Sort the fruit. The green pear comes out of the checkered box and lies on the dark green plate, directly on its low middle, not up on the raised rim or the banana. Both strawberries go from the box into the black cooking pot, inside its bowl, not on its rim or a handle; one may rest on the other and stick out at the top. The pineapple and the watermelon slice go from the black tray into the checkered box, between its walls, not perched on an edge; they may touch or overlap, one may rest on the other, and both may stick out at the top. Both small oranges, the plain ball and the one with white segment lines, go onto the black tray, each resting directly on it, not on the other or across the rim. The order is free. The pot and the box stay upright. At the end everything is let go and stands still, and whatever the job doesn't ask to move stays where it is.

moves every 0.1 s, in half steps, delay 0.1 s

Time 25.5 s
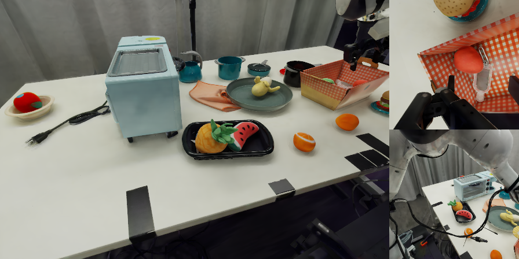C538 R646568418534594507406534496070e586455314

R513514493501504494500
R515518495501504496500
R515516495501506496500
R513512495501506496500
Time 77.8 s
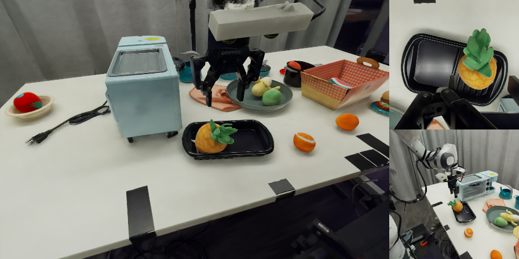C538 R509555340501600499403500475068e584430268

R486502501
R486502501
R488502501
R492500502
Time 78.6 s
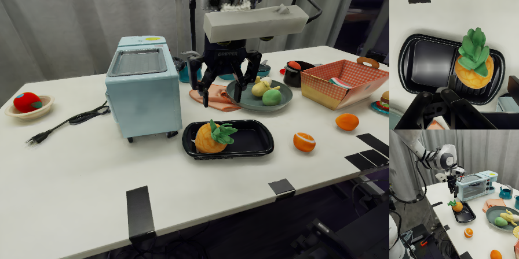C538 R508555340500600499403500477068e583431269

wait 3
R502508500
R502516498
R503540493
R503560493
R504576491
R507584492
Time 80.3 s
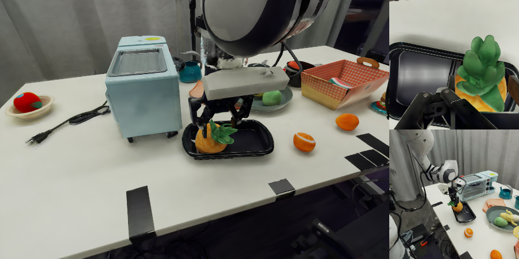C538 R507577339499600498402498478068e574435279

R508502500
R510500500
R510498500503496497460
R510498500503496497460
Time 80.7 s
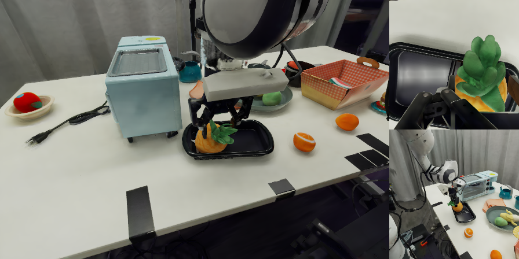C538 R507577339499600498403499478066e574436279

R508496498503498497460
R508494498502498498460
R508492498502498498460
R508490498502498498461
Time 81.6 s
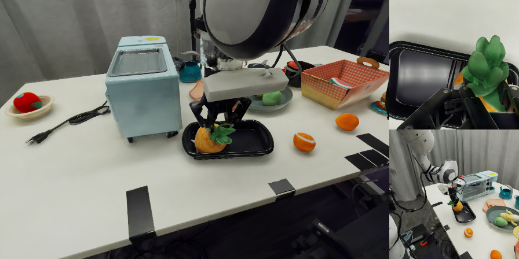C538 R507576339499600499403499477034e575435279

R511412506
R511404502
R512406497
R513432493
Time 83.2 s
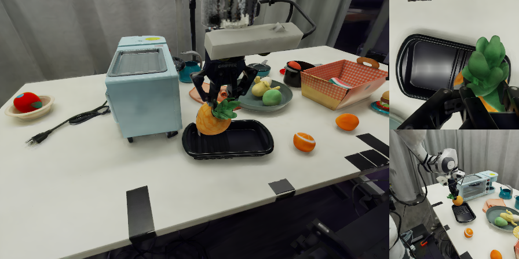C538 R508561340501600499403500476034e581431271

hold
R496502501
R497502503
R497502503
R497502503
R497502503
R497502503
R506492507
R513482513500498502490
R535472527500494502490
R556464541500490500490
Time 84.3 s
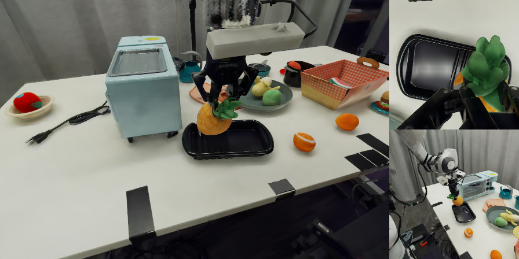C538 R509560341500600499403500476034e582431271

R574462547500488500490
R584462549500486498490
R588466546500486498490
R588470544498484498490
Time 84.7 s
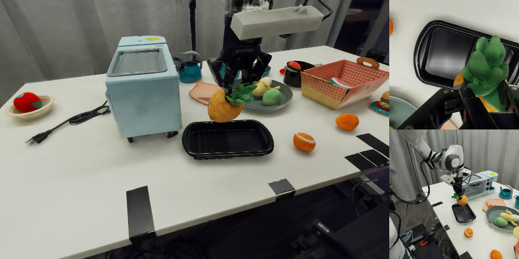C538 R520555350500600500405500469034e586430270

R587472542498484498490
R585474543498484498490
R583474543498484500490
R583474543498484500490
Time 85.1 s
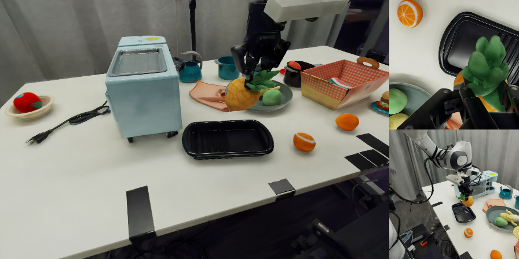C538 R533552358500600500408500462034e589430269

R582474546498484498490
R582474548498484498490
R579472550498484498490
R579472552500484498490
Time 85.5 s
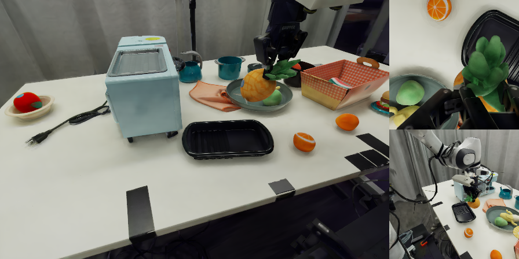C538 R545549365499600499411499455034e591429269

R579472554500486498490
R579474554498486498490
R581474554498484498490
R582476556497484497490
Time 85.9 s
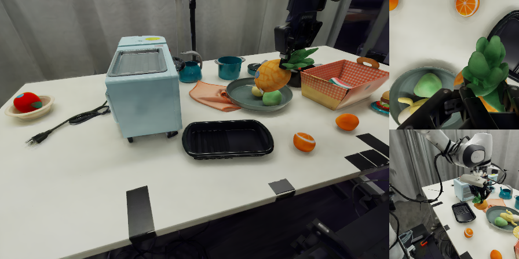C538 R557545372499600500414499448034e593429269

R580478558497484497490
R579480561497484497490
R580484564497484497490
R580486566497484497490
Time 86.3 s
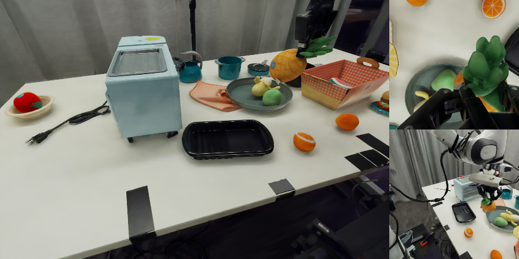C538 R569541379499600500419499442034e595430271

R580488566495484497490
R578486567495486497490
R579486569495486497490
R579486569495486497490
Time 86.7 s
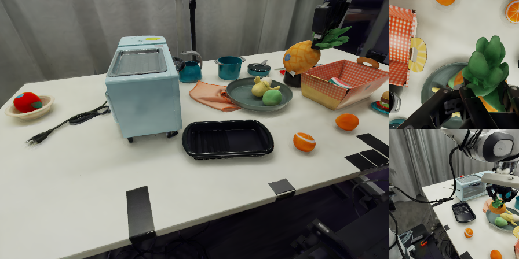C538 R580539386499600500423499436034e595430274

R579486569496484499490
R580486568496484499490
R581486570497484497490
R583486570497484497490
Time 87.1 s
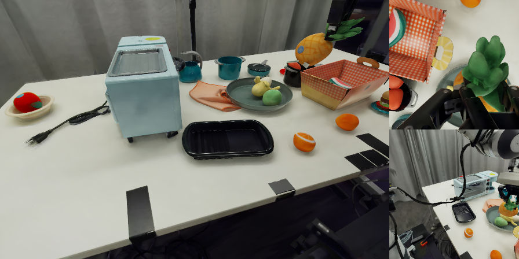C538 R593535395498600500429499430034e595432281

R581488570497486497490
R581490570495486497490
R583498572495486497490
R586504573495484497490
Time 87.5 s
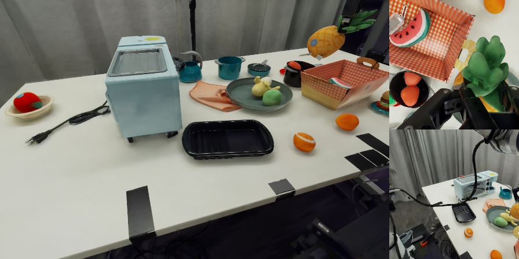C538 R605533403499600500434499425034e596435287

R584518574495484497490
R583528572495484497490
R574548566495486497490
R566564559495486497490
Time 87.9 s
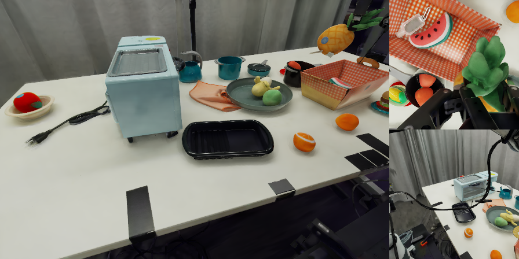C538 R617535411498600500440499420034e597439296

R549582547497490497490
R533594540497494497490
R519602531
R509604525
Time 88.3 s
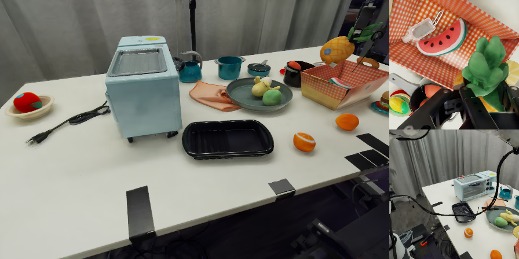C538 R622545414498600498443497418034e598444303

R505602521
R505596515
R505576511
R506564509
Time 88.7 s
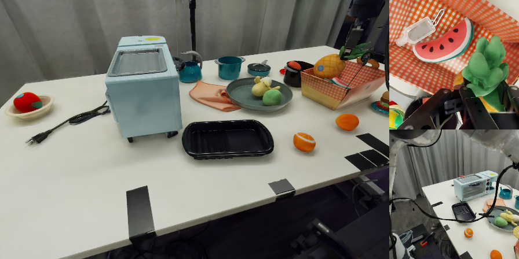C538 R622561416499600497444497417034e598449309

R504552507
R504546507
R504540507
R504536507
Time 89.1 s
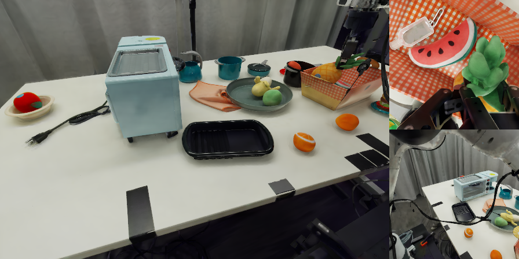C538 R622567416499600497444497417034e598451312

R504530507
R504528507
R504528507
R504528507
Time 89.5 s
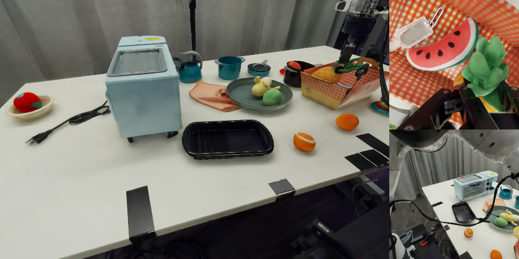C538 R622570416499600497444497417034e598452313

R503530505
R503526505
R503520505
R503516505
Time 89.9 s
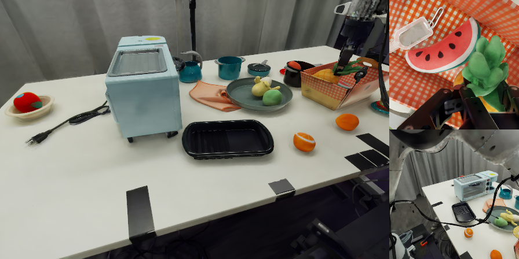C538 R623572416499600498444497417034e598453314

R501514506
R501512506502500498530
R501512506502500498530
R503512503502500498530
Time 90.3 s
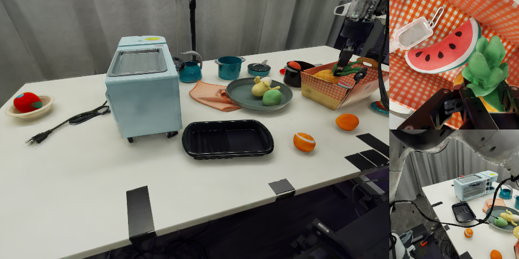C538 R623573416499600498444498417038e598453314

R502508502500500498523
R502504502500500498514
R500500502500500500505
hold
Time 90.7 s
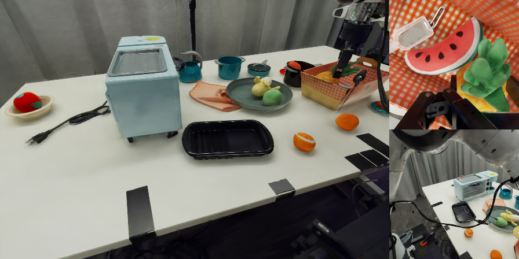C538 R623574416500600498444498417064e598454314

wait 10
R502490498
R502480498
R502456498
R499432496
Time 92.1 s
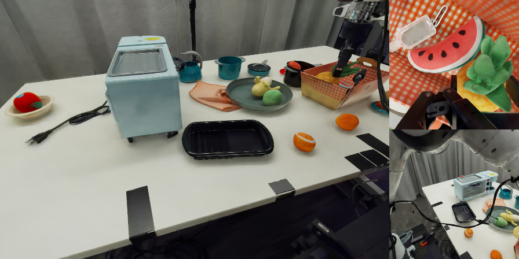C538 R623573418500600499444499417064e598453314

R500412490
R500398484
R499400466497506497500
R497406447497512497500
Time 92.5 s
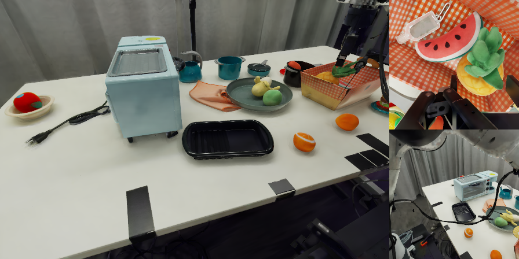C538 R622561419498600500444499417064e598450310

R489432423497520497500
R481458402497526497500
R475486385495528497506
R473506379497530497506
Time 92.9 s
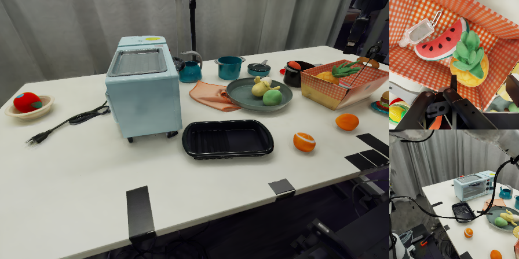C538 R621552411498600499437498422065e598443302

R474520383499530496507
R477528384501530496500
R477532386501530496505
R476534389503530497500
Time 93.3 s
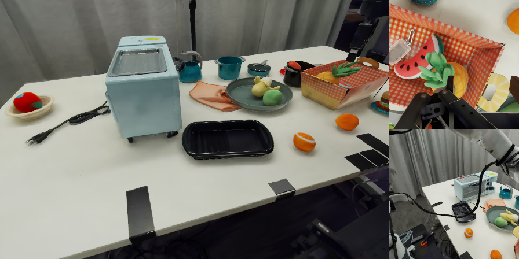C538 R617557398499600498427498431073e598438294

R476534393503530497505
R476536393503530497500
R477536394503530497500
R476536401503530497500
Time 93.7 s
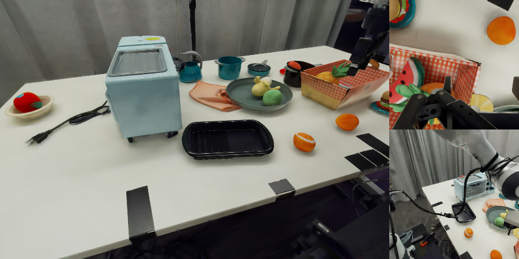C538 R614563385499600499419499442078e598435287

R483524422502522498500
R485522432502520500500
R488518443504518499500
R488518447504518499500
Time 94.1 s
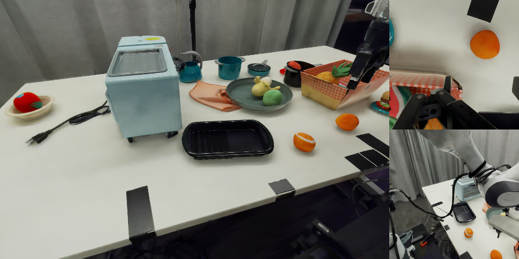C538 R612568377499600499414499450078e598433283

R489516451502516498500
R489512459502512498500
R491510467502510498505
R494508473503508497505
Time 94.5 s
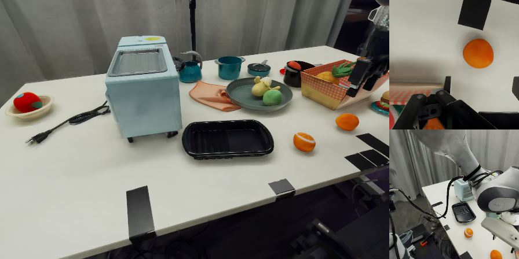C538 R611571372499600499411499454078e598432281

R494510475503508497500
R494512475502508500500
R494512473502506500500
R495510477502506500500
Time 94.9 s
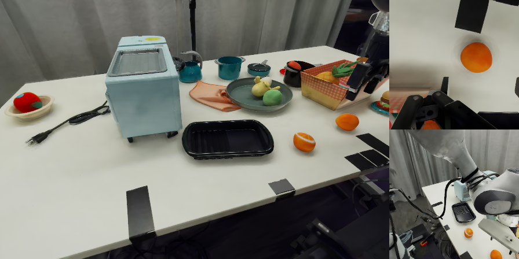C538 R611573370499600499410499456083e598432281

R494506481502506500500
R495502485502506500500
R493500487
R493498487
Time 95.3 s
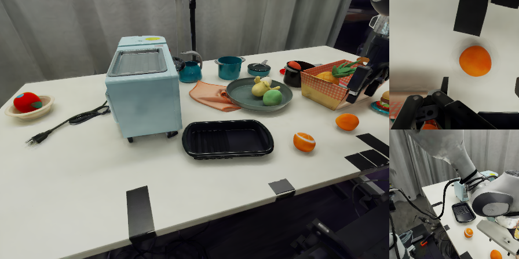C538 R611574370500600499410499456083e598432281

R493498487
R495498489
R498496490
R501496494
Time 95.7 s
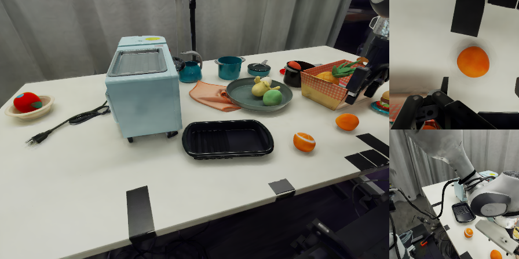C538 R610574369499600500409500458083e598432281

R502496498
hold
hold
hold
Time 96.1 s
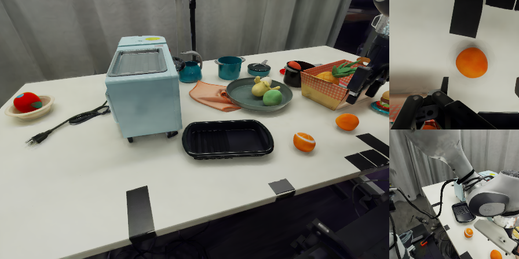C538 R610574368499600501409500458083e599432279

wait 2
R502512502
R504520501
R505542503
R507564505
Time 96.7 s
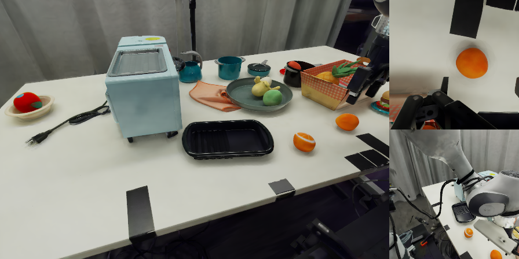C538 R610574368500600501409500458083e598432281

R508584507
R504596507
R502596508
R502590510
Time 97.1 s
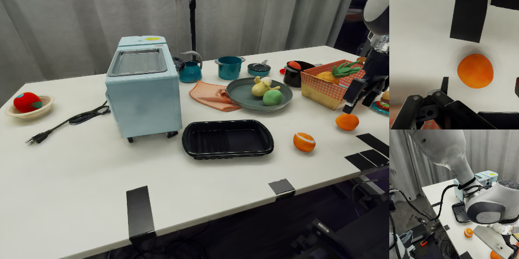C538 R610584367500600501408501460083e596435287

R505576511
R507562515
R506546517
R506536517
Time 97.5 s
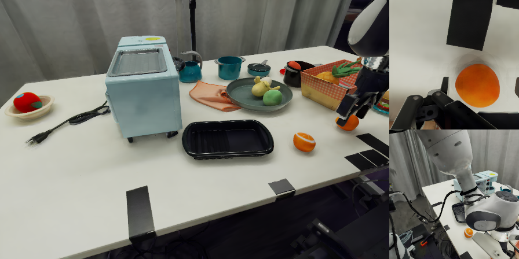C538 R611593367501600500408501460083e595439295

R503526516
R503520514
R503516512
R503514512
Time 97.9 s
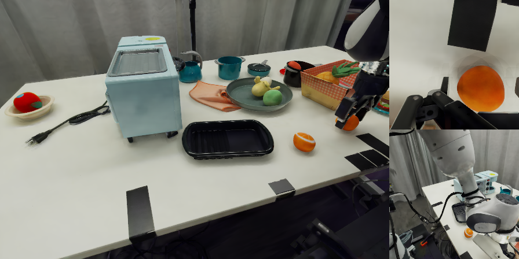C538 R611595367501600500409501460083e595440297

R502512510498496502460
R502508508498498500460
R501500504500498500460
R498494500500498500460
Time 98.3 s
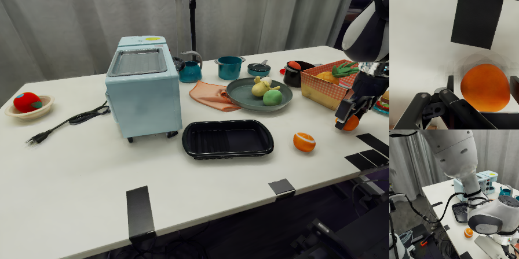C538 R611596368500600500409500459066e595441299

R498490498500500500460
R497486497500500500460
R497476497500500500460
R499464496498500500460
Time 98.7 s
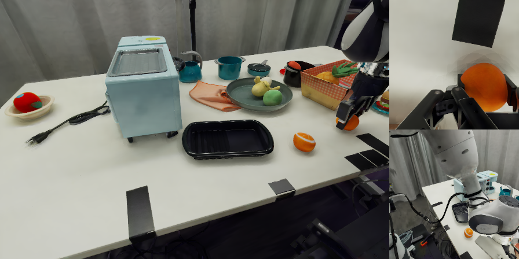C538 R611596369500600500409500458049e595441299

R499436494498500500460
R498410490
R495400487
R492402483
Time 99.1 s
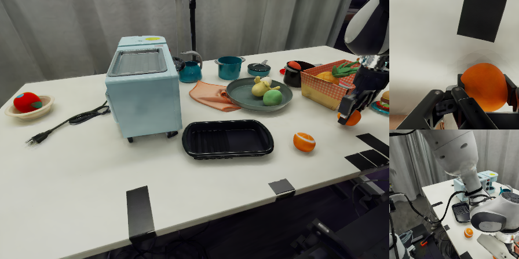C538 R612591371500600500410500456049e595439296

R491426479
R492452475
R494474471498506498490
R494486471498506498490
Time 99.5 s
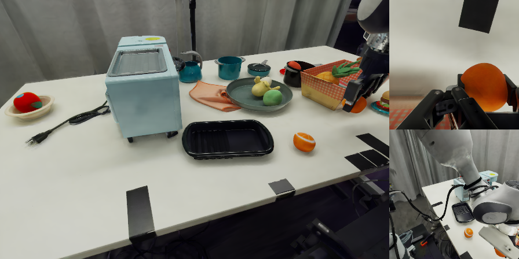C538 R612582372499600501410500456049e597435289

R494488471496504499490
R493486477
R495486485
R498488492
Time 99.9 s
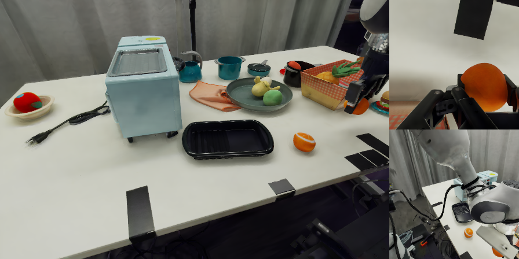C538 R611581369500600500410500457049e597434287

R500494498
hold
R500504502
R501506504
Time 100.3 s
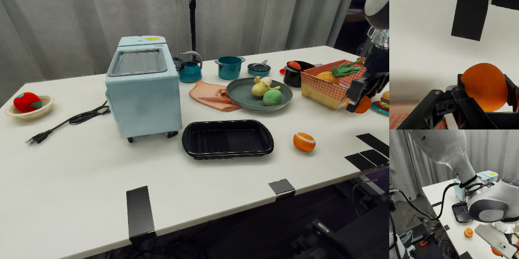C538 R611580368499600500409499458049e597434285

R501506504
R501506504
R501506504
R501504504
R501504504
R501504504
R492498502
R484490501
R456484497
R435478494
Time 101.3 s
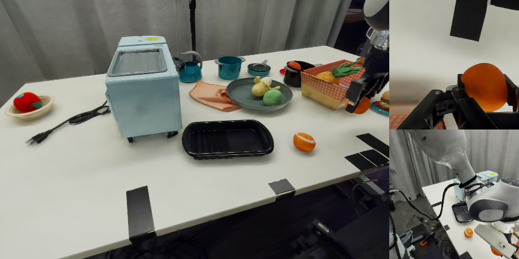C538 R610580368500600499409500458049e597434285

R415476488
R406474482502498502490
R405476476
R406480472
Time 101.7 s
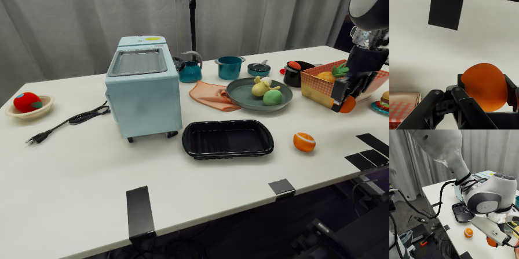C538 R596579368501600499410500457049e594433283

R408482471
R410484473502498502490
R412484474
R412486474
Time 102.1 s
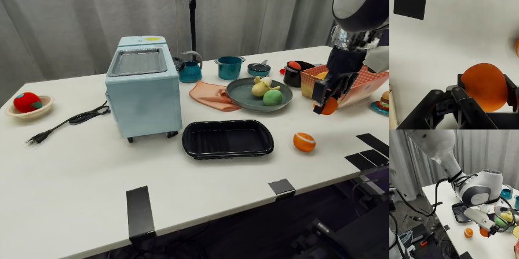C538 R582578365500600499410500456049e592433281

R412486474
R412486474
R413486476502498500490
R413486478
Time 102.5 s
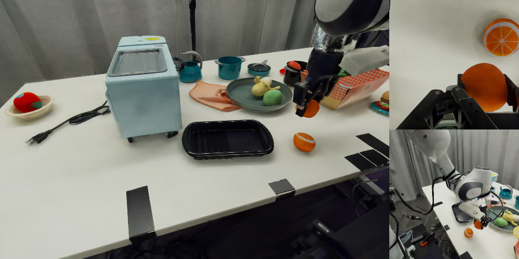C538 R570578362500600499411500455049e590432280

R412486480
R410486483
R411488485502498502490
R413492486
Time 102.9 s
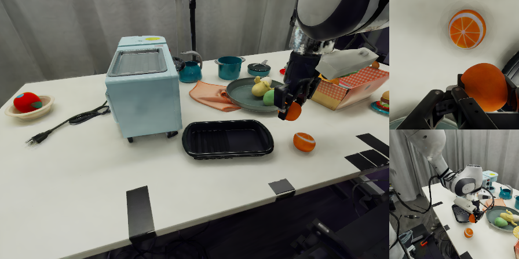C538 R554577358500600500411500454049e587433279

R413500488
R414508490
R412520491
R412530493500498498490
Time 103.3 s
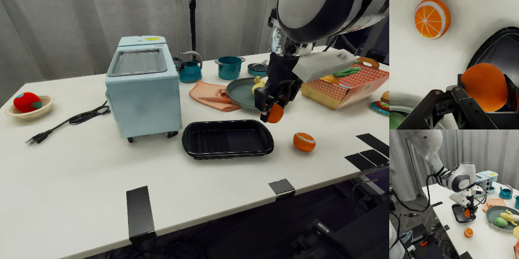C538 R541577355500600500412500453049e583433280

R419542495
R431548501
R448546505
R463546510
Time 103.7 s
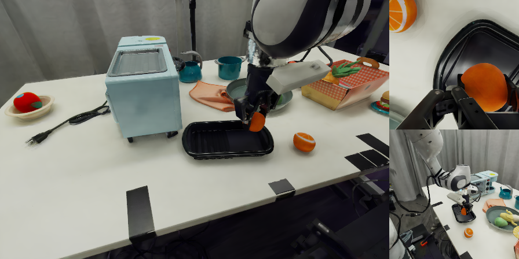C538 R531583353501600499412500452049e578436284

R474542512
R478538513
R482532510
R482526510
